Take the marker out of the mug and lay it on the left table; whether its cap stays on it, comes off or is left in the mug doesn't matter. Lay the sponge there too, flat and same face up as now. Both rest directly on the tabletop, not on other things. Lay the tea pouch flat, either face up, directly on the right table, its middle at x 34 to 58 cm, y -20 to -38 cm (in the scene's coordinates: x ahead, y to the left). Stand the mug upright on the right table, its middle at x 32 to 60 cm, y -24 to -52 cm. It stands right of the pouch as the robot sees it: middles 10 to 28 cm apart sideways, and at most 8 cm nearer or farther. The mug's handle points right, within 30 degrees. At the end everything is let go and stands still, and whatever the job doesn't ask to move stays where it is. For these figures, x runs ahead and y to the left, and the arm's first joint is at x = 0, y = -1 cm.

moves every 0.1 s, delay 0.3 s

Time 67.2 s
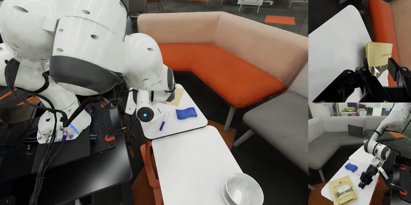C543 R486659433497547588527415546038e473530324

R504520530504499500500
R506513531
R507510530
R507508524
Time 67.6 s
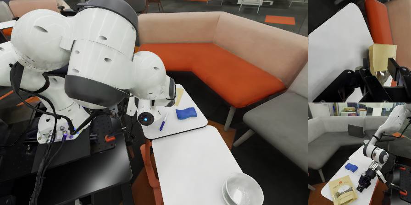C543 R486664438497543590528414542038e476537324

R506508519
R505508511
R504507506
R504507504499500500462
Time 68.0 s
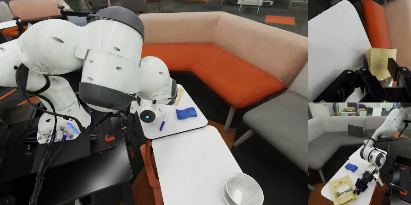C543 R487665446497541591527413541038e478542327

R503506503499500500462
R503506503499500500465
R503506503499500500474
R503506503499500500483
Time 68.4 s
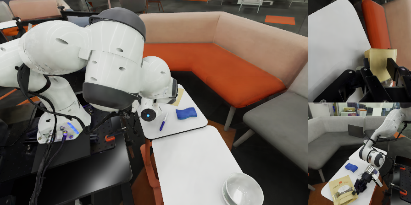C543 R487665446497541591527413541022e479542328

R502506502499500501488
R501505501499500501489
R500505500499500501489
R500505499
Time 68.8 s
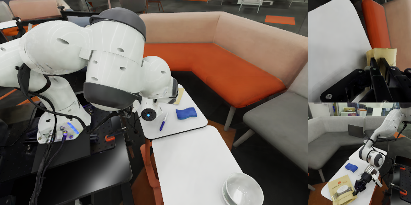C543 R488665447497542591526413541011e479542329

R499504498
R499504497499500501492
R499504497499500501493
R499503497499500501493
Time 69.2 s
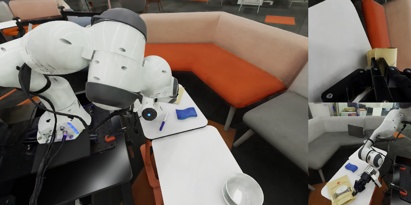C543 R488666448497542591526413541008e479543330

R499503497
R499503498
R499502498
R499501498
R499497498
R499493498
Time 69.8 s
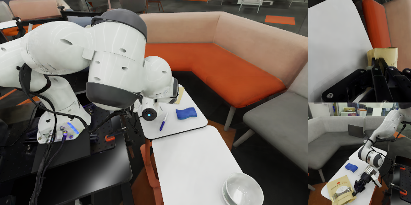C543 R488666447497542591527413541007e480543330

R499481498
R499469498
R499454498
R499440498
R498444498
R496454498
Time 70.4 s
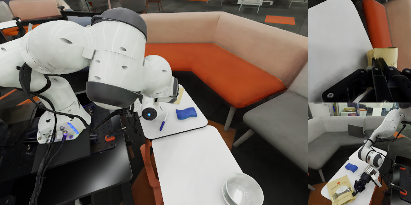C543 R489664447497543590529414542007e479539330

R494466497
R493474499503499499494
R494477501504500499494
R495477502504500499494
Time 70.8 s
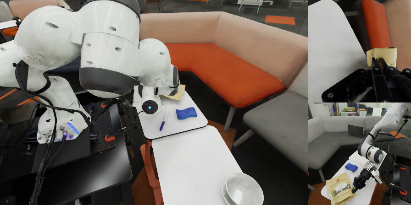C543 R490657447496545589528415544006e478533330

R497479501504500498494
R500483501503500498495
R501489500
R501495501
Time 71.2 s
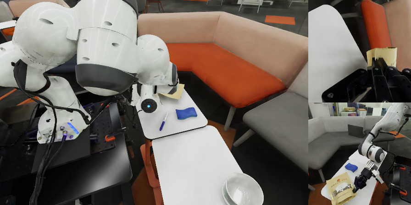C543 R488653447496543590529414542006e476530329

hold
R500501502
R500503502
R500503502
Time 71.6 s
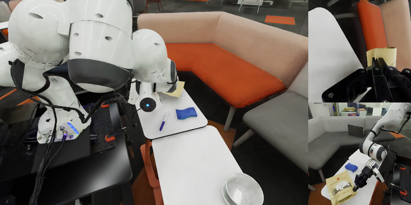C543 R488650446497542591528413541006e475528328

R500503502
R500503502
R500503501
R501503501
R501503501
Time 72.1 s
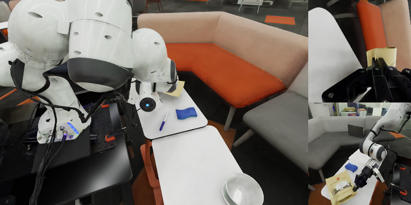C543 R488650447497542591527413541006e475528328

R502503500
R502503500
R502503500
R501502500
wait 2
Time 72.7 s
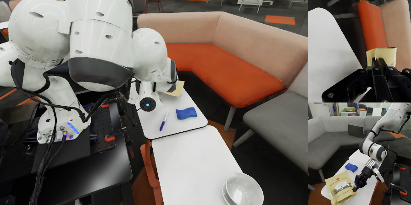C543 R488651447497542591527413542006e475528329

hold
hold
hold
hold
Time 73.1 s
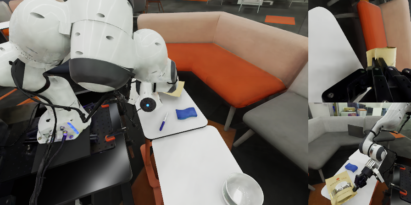C543 R488651447497542591527413541006e476529329

hold
R505500485
R509501471500498500495
R510500470
R512497461
R512493457500498502495
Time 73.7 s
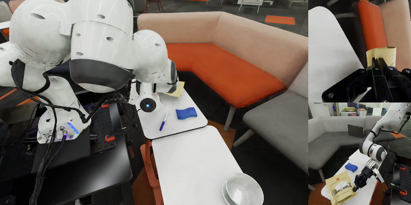C543 R489652445497542591526413541006e475528328

R512492452500497502495
R508491460499497503495
R508491458499497503495
R508491458499496503495
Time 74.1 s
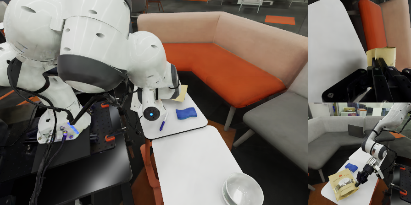C543 R494654433497541591525412540006e473525325

R509492454499495503495
R507492461499496503495
R508492459499497503495
R507492458500497504495
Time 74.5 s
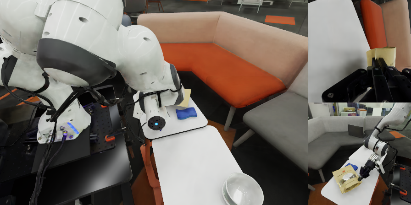C543 R497654423495541591524412541006e470522324

R509492454500496504495
R507492461500497504495
R508492460499497504495
R507493459499496504495
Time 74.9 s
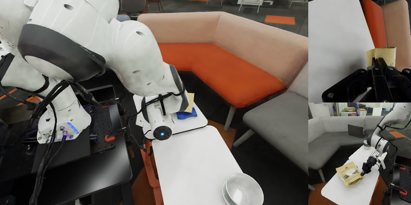C543 R500654411494541591523412541006e468519323

R508493455499496504494
R507493462499496504494
R508493460500497504494
R508493459500496504494
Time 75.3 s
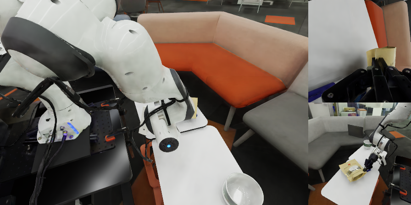C543 R505654398492541591521411541006e466518321

R509494454500496504494
R507494462499497504494
R508495461499497505494
R507496460500496505494
